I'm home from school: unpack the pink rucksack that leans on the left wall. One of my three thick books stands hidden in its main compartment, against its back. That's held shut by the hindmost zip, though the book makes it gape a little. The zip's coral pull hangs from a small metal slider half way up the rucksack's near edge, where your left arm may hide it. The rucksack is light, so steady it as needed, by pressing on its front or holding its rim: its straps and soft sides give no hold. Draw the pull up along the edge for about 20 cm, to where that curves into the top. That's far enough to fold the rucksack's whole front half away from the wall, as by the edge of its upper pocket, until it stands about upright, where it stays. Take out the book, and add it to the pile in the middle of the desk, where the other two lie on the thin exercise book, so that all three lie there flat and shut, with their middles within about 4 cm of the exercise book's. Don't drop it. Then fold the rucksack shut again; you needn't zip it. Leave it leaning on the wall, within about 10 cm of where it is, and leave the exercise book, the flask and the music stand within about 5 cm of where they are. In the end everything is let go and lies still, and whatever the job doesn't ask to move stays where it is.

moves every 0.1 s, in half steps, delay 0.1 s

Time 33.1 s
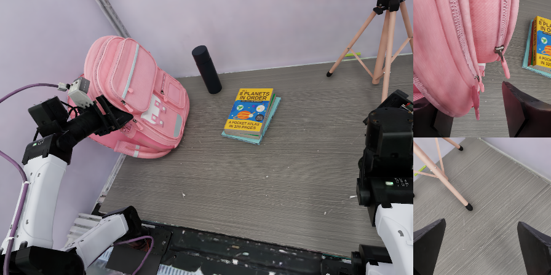C548 R572630339573522565557532425087 L398612382530540586595476478050

L519476495508492529500
L517476495509492527500
L512480497509490525500
L514478498511492524500
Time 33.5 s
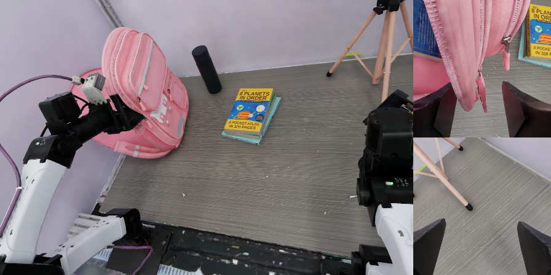C548 R572630339573522565557532425087 L408612379532543584595486471050

L514478498510494520500
L487478499507488517500
L472482495504484514500
L458478476501486512500
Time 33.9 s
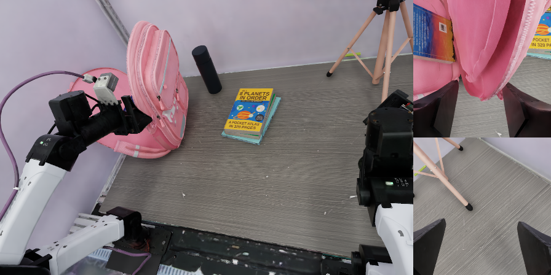C548 R572630339573522565557532425087 L414612376534545583594492466050

L453476455499488511500
L448466437499494511500
L443460428499498511500
L429466451495502514493
